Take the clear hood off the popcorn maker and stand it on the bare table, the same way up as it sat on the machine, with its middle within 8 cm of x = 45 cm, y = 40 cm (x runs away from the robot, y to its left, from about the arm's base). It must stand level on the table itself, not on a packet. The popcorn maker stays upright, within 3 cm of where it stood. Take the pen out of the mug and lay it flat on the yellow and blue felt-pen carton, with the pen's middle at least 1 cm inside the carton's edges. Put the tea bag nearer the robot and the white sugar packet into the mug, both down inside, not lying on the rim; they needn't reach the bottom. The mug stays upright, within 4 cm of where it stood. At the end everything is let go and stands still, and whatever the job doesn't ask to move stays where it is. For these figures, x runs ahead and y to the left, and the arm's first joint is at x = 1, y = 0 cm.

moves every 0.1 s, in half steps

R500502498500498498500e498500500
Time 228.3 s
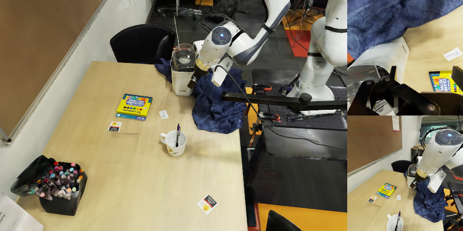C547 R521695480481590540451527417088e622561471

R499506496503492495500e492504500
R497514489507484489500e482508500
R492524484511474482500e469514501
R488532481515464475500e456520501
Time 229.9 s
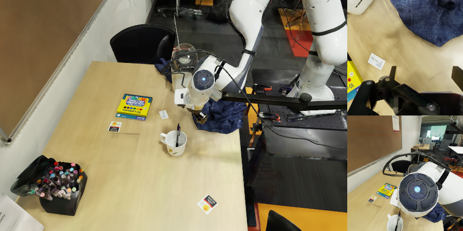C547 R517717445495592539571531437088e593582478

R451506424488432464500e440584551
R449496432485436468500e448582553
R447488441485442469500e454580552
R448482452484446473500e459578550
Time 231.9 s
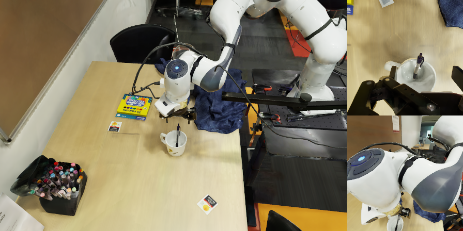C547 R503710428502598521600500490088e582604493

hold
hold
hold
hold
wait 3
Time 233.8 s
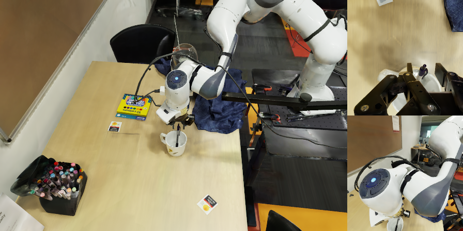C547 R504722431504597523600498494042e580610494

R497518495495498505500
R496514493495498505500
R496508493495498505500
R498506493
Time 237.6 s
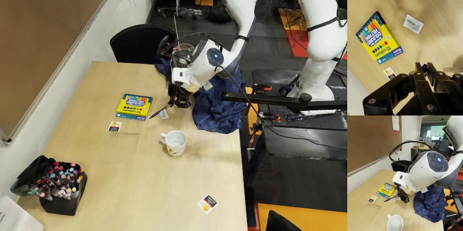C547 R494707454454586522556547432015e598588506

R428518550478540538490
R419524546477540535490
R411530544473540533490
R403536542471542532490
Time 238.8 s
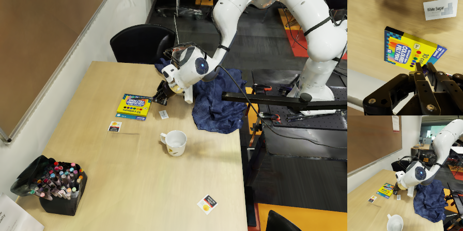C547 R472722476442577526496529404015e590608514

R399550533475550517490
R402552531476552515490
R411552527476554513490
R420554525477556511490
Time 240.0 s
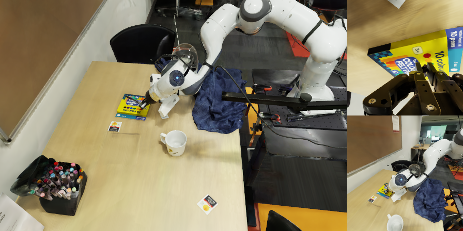C547 R456737482450579535446503416015e581631508

R487528509500512498490
R488530507500512498490
R488530507500510498490
R488526507502510499490
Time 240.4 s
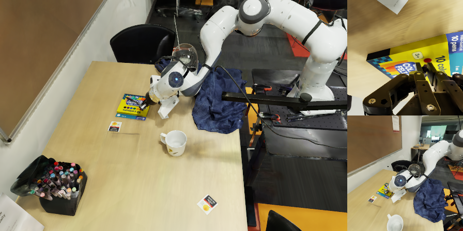C547 R456740482450580534445502417015e581633508

R487520509502510499490
R487514509502508499521
R487510509504508499521
R487510509504508499521
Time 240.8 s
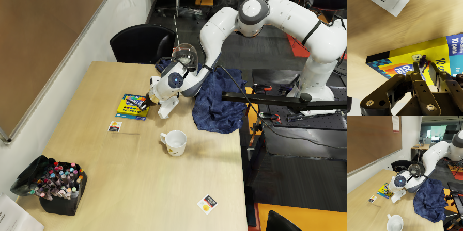C547 R456741482451580535444502417028e580634508

R487510509504508499512
R490510508502508499500
R493508504
R495506503
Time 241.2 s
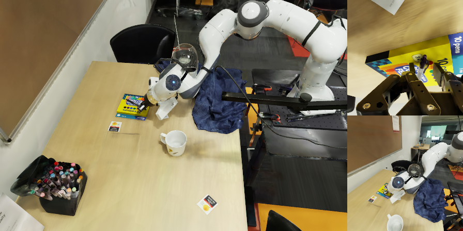C547 R455742483452579538442503419035e579635506

hold
hold
hold
hold
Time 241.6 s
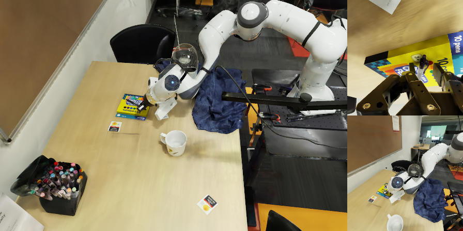C547 R454742483453580538441503419035e579636506

hold
hold
hold
hold
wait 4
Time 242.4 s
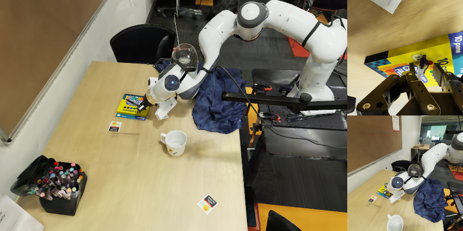C547 R454742483453580538441503419035e579636506

hold
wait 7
R500474498498502500500
R502450499496504499500
R512448495487514493500
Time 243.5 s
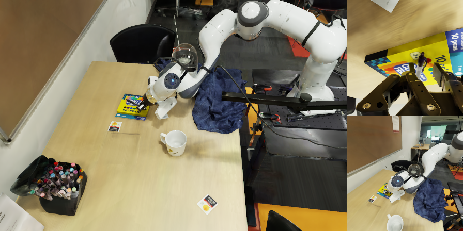C547 R454740482454581536440502420035e580636507

R522452493481524487500
R542470488475530484506
R556488481473534483506
R574504477471536483517
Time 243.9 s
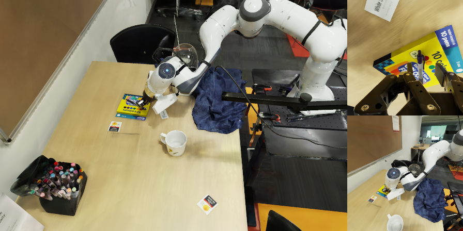C547 R460736480465589531430497429043e581633509

R584510478471538483513
R592512478472540481521
R596510480472542481512
R569504488481532487510
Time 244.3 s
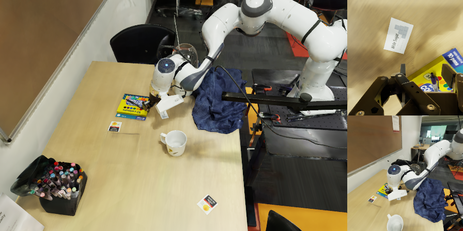C547 R472739476480595522418496442063e584632514

R564502491481532487500
R560502492481532487500
R549502492484528488500
R541508494483530485500
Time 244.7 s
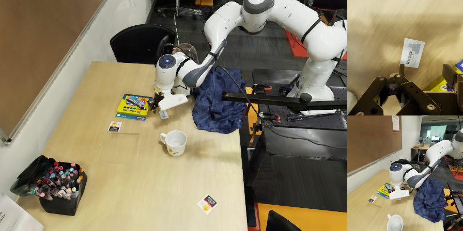C547 R481740474489598515412497453064e586632518

R534514494483532485500
R526516494483530485500e500506500
R514520495488524491500e497508495
R502522499491518494500
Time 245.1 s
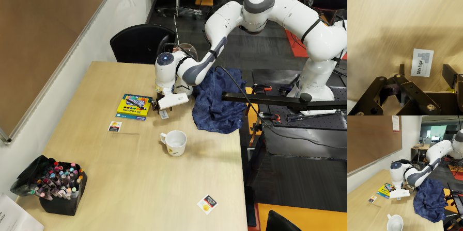C547 R486741473497600509407500462064e587632519

R493524502497514497500
R489526501496512499500
R487528501498512500500
R485528500498510500500
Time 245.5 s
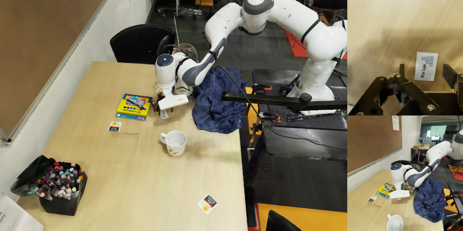C547 R487744473498600508407501464064e587634519

R484522500498510500500e484502480
R481516501498508501500e486498480
R479508501500508502500
R477504502501506504500
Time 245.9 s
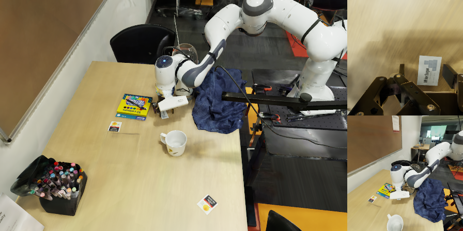C547 R488746473500600506406502466064e587635518

R477500502501506504500
R477500502501506504500
R480498505501506504500
R486496505
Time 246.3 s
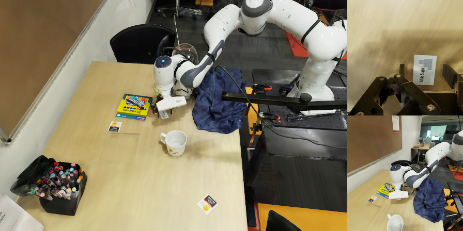C547 R485747473499600506405501467064e586634517

R493496504
hold
hold
R504502499
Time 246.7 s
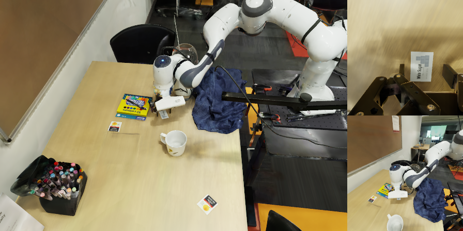C547 R484746474498600507405500469064e585633516

R504502499
R505502497
R505502497
R505502497
R505502497
R503500497
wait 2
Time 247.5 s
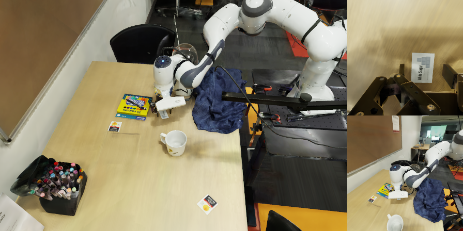C547 R485746473498600507405500468064e585633516

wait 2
R502500500500500500495
R502506500500500500495
R502510500500500500492
R502510500
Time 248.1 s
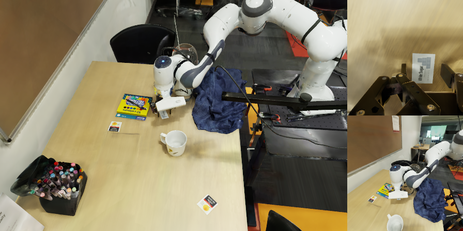C547 R485747473498600507405501468057e585633516

R500510500500500500493
R498510500
R498508500500500500495e496496493
R498510500e494496490
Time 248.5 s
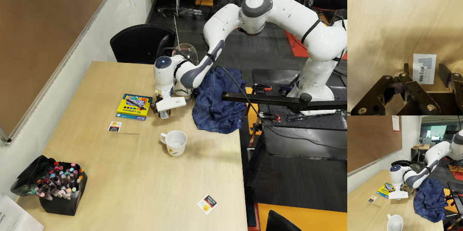C547 R485747473498600507405500469051e585634516

R498510500500500500495
R500498500
Re496488493
R501502502e494488490
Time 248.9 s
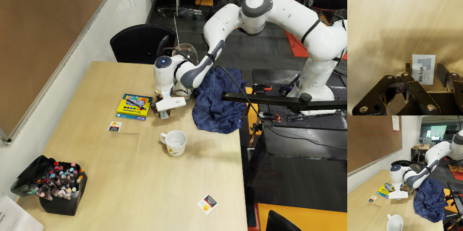C547 R485747473498600506405500469047e586633517

R501502502502500499460
R501502502502498499460
R501504502504498499460
R502506500504498499465
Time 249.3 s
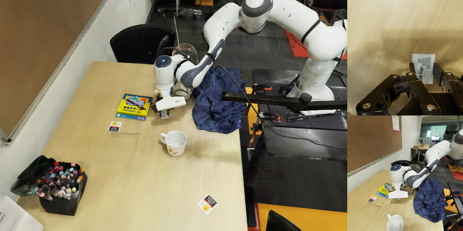C547 R485747473498600505405500469035e585632516

R500506500504498499465
R500508500502498499465
R500506500
R502508500
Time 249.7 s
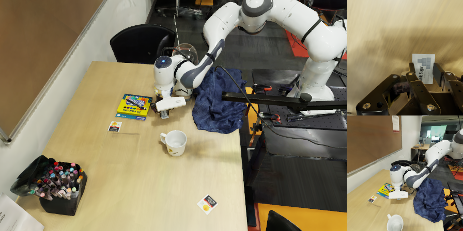C547 R485747473498600507405500469035e585632516

R500500500
hold
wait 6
R500478500499494498490
R500456498499488496490
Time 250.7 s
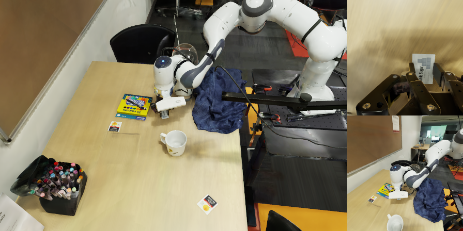C547 R485747473499600506405501468035e585631515

R504436491497476489490
R506420483496464484490
R512410470494456482490
R514410460494452482490
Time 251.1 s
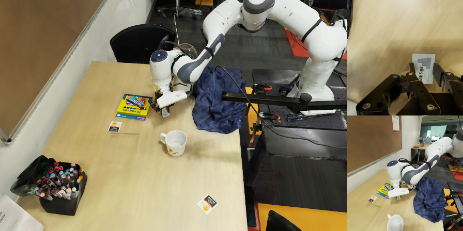C547 R487738469505600502412506452035e585628514

R520412445492448484490
R524416436491448485490
R526420428493446488490
R529422427492446490490
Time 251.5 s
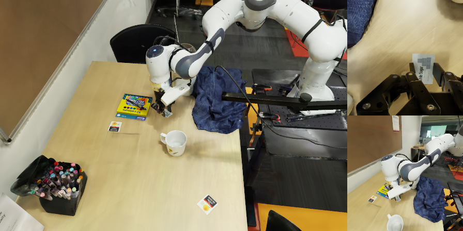C547 R490727457512599499428508431035e583625512

R529430427493448494490
R530434429493450496490
R524448452497460497490
R526454453496460499490
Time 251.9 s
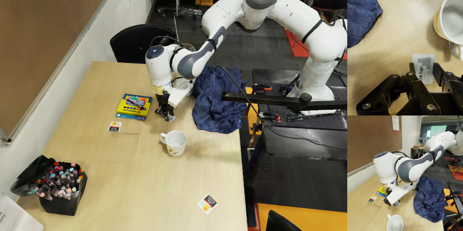C547 R493721444514599497447505415035e582623508

R525456449498456501490
R519462466498466501490
R520466460499462506490
R519468457498458508490
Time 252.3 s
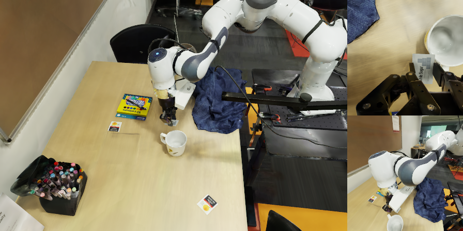C547 R497718434515599496464502407035e581623506

R518474451499452512490
R513478450500450515490
R501482469502462515490
R494486476501464519490
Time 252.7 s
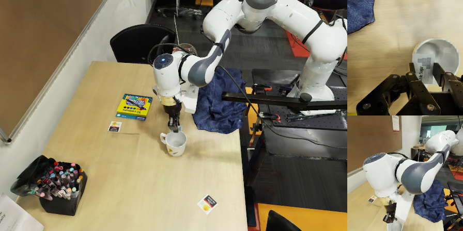C547 R501717425514599497485500401035e580622504

R488490481501466519490
R487490484501468521490
R486488490500476516490
R485490492500478516490
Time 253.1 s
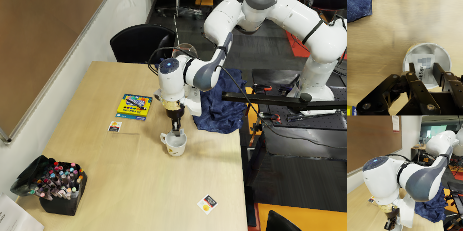C547 R503718421510600499499499400035e580622503

R483490494500480516490
R483492494502480517490e505488505
R483494494502480517490e505488503
R483496494502480517490
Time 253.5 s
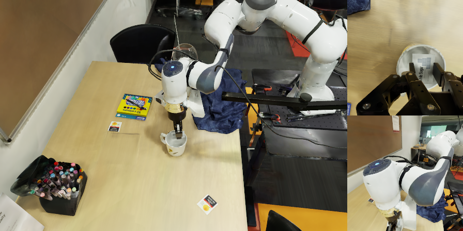C547 R503720418507600499508498400035e580622503

R480494497502482517490
R479488503502488517490
R478484507502492515490
R479482511503496513490
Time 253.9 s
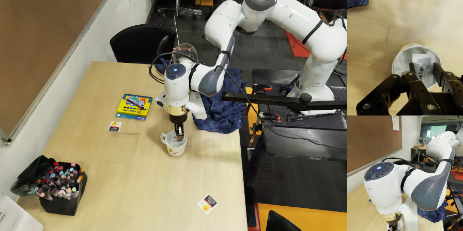C547 R504721417505600499513498401035e579623503

R478482513503496513490
R478482513503498513490
R478482513503498513490
R483482512502498509490
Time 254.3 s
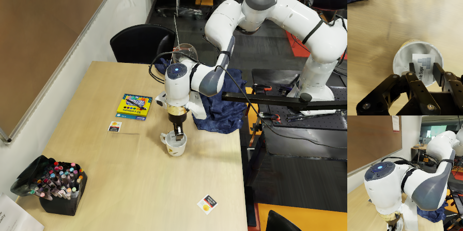C547 R502720417502600500515499401035e580622503

R491486510500500506490
R497490505
R501494502
hold
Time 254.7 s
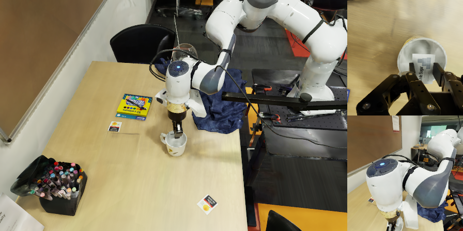C547 R501718419499600500515500401035e580620504

R501500496
R501502496
R499502496
R499502496
R499502496
R499502496
